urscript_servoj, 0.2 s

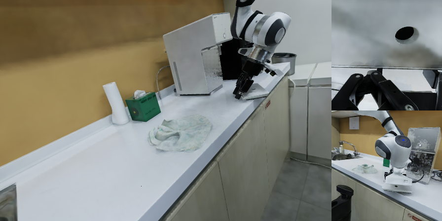R joints -10 27 -26 -121 74 135 -126, 541 -275 14, 49 30 -82, -54 84 -2, 60. Camera 191 450 281, 73 -60 -32, -68 -69 -26
servoj([-0.1665, 0.4696, -0.4612, -2.1190, 1.2938, 2.3512, -2.2078])
rq_move(71)

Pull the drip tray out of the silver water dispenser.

servoj([-0.1704, 0.4438, -0.4651, -2.1414, 1.2734, 2.3222, -2.2176])
